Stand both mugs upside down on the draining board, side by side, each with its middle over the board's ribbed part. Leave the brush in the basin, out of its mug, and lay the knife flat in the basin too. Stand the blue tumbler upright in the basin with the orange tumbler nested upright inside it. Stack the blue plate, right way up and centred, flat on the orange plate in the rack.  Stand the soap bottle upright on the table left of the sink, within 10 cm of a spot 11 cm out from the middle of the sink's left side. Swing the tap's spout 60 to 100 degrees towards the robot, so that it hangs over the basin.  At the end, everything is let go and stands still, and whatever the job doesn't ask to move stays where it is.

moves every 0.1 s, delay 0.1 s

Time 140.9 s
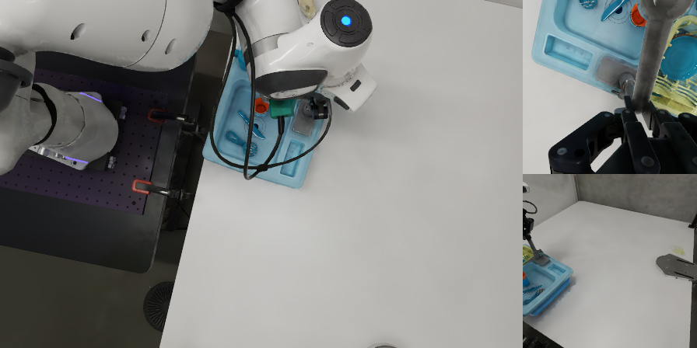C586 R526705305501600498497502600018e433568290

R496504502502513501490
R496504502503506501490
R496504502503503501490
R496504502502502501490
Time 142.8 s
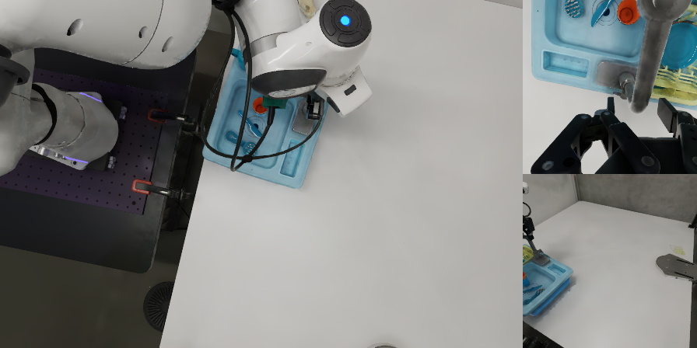C586 R526704305501600499513501599059e431568290

R471429518502500502525
R467425522502499502516
R466426523501499502507
R470435519
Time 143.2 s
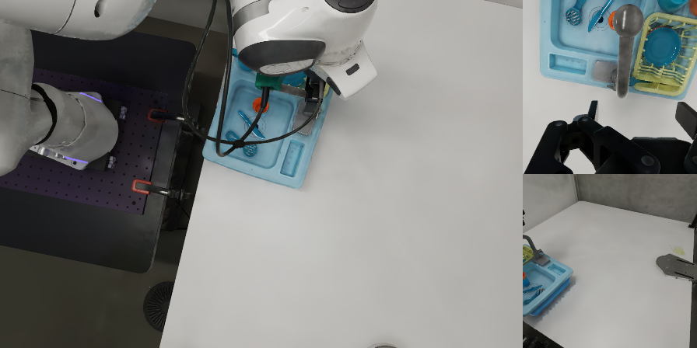C586 R523686309502600499515501599089e419563292

R475443515501499503500
R481463510502500503500
R486479507502500503500
R490490505502500504500
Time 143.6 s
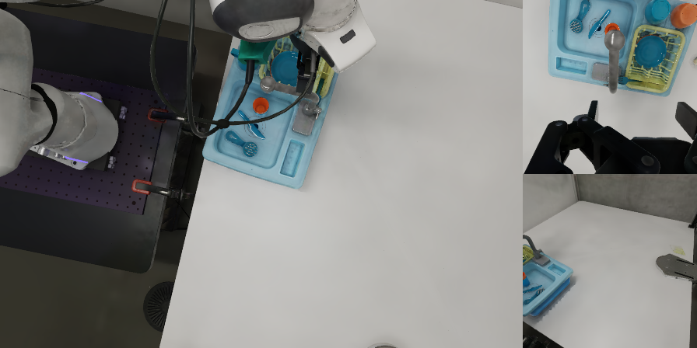C586 R518671312503600498515501599089e407560294

R491496505502500504500
R491497506502500504500
R492497506502500504500
R494496505502499503500
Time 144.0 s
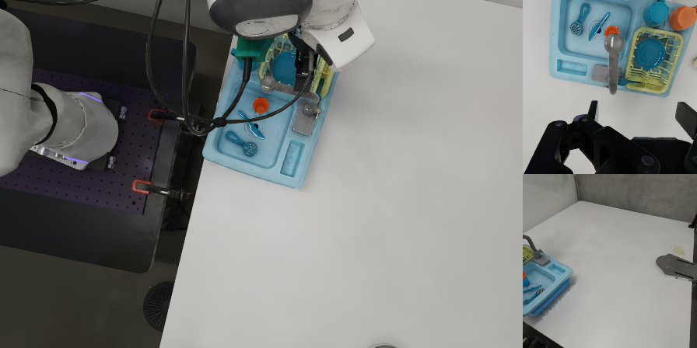C586 R517670313502600499515501599089e406560294

R497495503
R500495500
R501497498
R500498498
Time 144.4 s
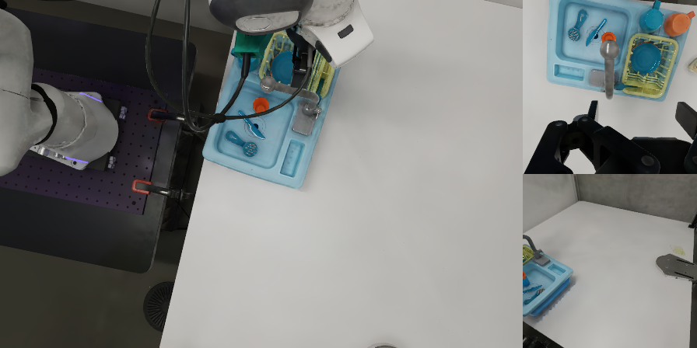C586 R516669314500600500515500599089e406560294

hold
hold
hold
hold
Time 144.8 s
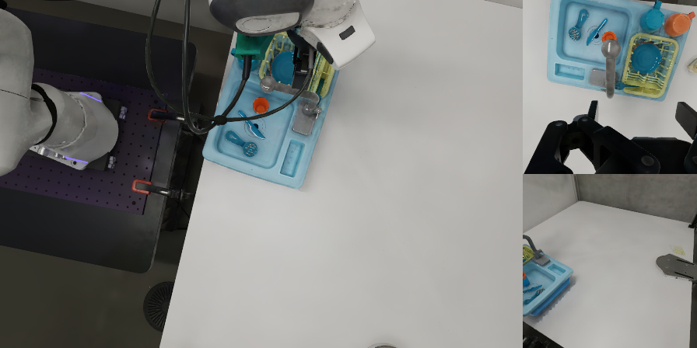C586 R516669314500600500514500599089e406560294

hold
hold
hold
hold
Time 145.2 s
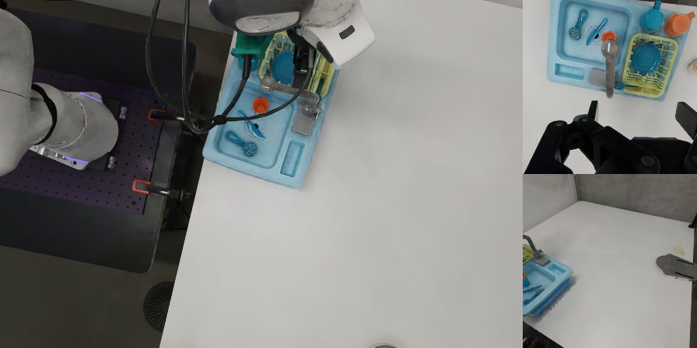C586 R516669314500600500514500599089e406560294

hold
hold
hold
hold
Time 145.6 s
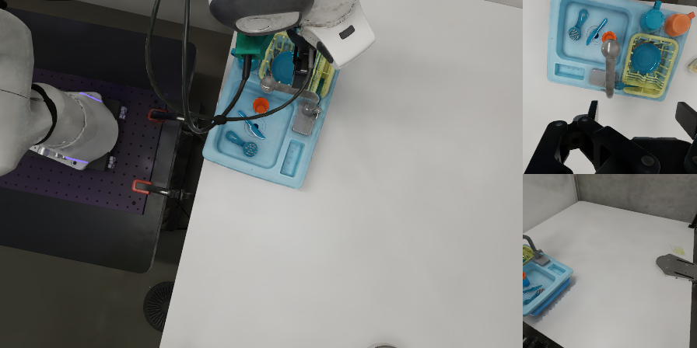C586 R516669314500600500514500599089e406560294

hold
hold
hold
hold
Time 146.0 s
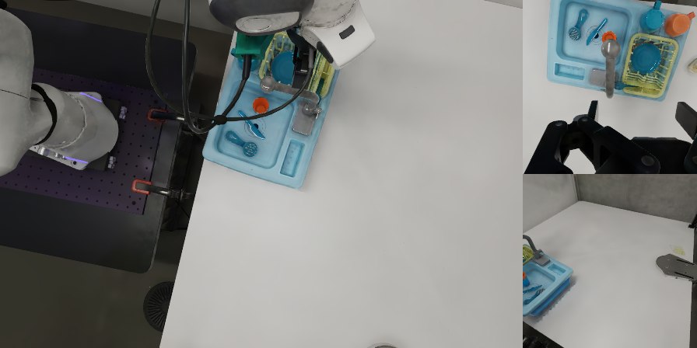C586 R516669314500600500514500599089e406560294

done
